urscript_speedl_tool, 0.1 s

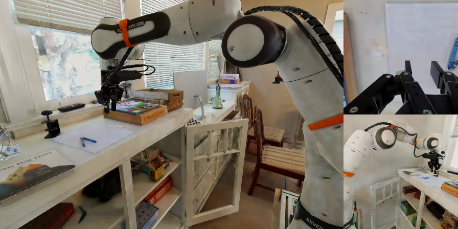R -270 179 697, -16 98 8, -46 0 -89, 34. Camera 294, -1 29 96, 100 2 0

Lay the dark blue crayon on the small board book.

speedl(in_tool([0.016, 0.135, 0.042, -0.10, 0.11, 0.03]), a=5)
rq_move(156)
